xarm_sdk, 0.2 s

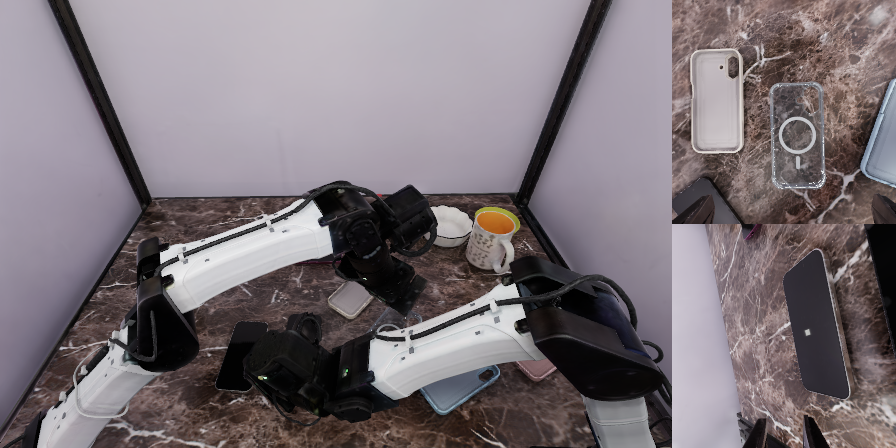R 146 136 93, 52 65 -56, -21 -53 -82, 23. L 245 -89 163, 32 -26 -91, -65 -76 -1, 92. Camera -174 -5 666, 77 0 -64, -1 -100 -1
right.set_servo_cartesian([146.2, 135.6, 93.1, -124.1, -8.1, -33.5])
right.set_gripper_position(207)
left.set_servo_cartesian([244.9, -88.8, 162.8, -179.6, -24.5, -40.4])
left.set_gripper_position(835)

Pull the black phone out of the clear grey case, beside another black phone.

right.set_servo_cartesian([139.6, 126.2, 94.7, -126.3, -8.4, -33.7])
right.set_gripper_position(198)
left.set_servo_cartesian([245.9, -89.6, 158.8, -179.5, -24.3, -40.4])
left.set_gripper_position(847)
